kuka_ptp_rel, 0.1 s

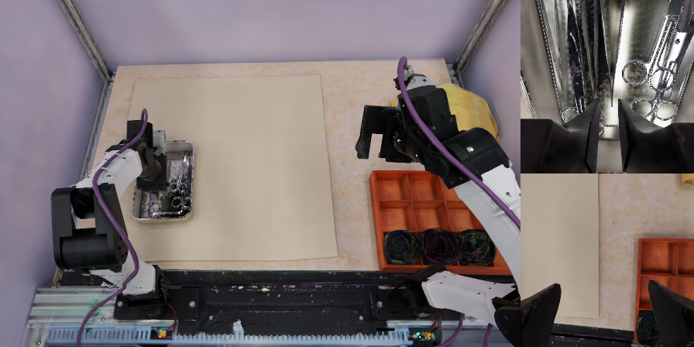R joints 27 65 78 -57 12 23, 270 -199 284, 71 14 -69, 4 -99 -15, 89. L joints 4 89 51 -33 0 0, 294 331 38, 31 3 -95, 7 -100 0, 15. Camera -162 27 960, 48 3 -88, 1 -100 -3

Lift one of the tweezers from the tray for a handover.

L: PTP_REL {A1 -0.04, A2 0.04, A3 -0.11, A4 0.25, A5 -0.02, A6 -0.03}
L: GRIP(13.6)
